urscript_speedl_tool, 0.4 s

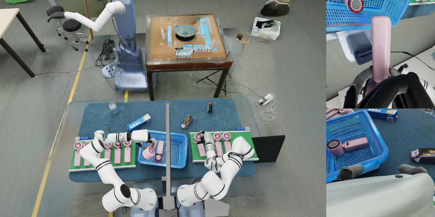R 215 1238 530, -76 57 30, 44 13 89, 66, tips -1 85 133, -12 138 155, -14 79 84, -31 80 76, -48 86 70. L -105 1091 411, 51 65 -57, 85 -49 19, 29, tips 14 92 123, 34 123 145, 27 79 92, 41 82 80, 57 89 63. Camera 1394, -2 84 54, 100 2 0

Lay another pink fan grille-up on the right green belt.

speedl(in_tool([0.184, -0.154, 0.092, 0.69, 0.32, -0.58]), a=5) # right
rq_move(81) # right
set_thumb([0.000, 0.000, 0.000]) # right
set_index([0.000, 0.000, 0.000]) # right
set_middle([0.000, 0.000, 0.000]) # right
set_ring([0.000, 0.000, 0.000]) # right
set_little([0.000, 0.000, 0.000]) # right
speedl(in_tool([-0.079, -0.024, -0.051, -0.15, -0.25, 0.07]), a=5) # left
rq_move(255) # left
set_thumb([0.000, 0.000, 0.000]) # left
set_index([0.000, 0.000, 0.000]) # left
set_middle([0.000, 0.000, 0.000]) # left
set_ring([0.000, 0.000, 0.000]) # left
set_little([0.000, 0.000, 0.000]) # left
